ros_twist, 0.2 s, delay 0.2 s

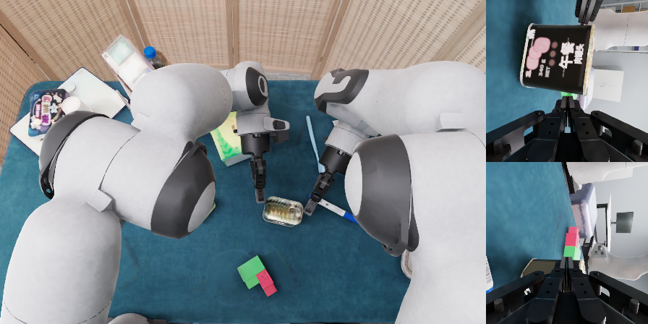R 338 -173 82, -82 43 -37, -30 22 93, 1. L 363 -47 75, -93 -14 -35, -34 -8 94, 1. Camera 152 -12 847, 36 2 -93, 5 -100 0

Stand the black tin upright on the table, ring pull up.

right_twist: {linear: {x: -0.013, y: -0.043, z: -0.006}, angular: {x: 0.01, y: 0.01, z: 0.00}}
right_gripper: {position: 0.000}
left_twist: {linear: {x: 0.015, y: 0.047, z: 0.003}, angular: {x: -0.01, y: 0.02, z: 0.00}}
left_gripper: {position: 0.000}
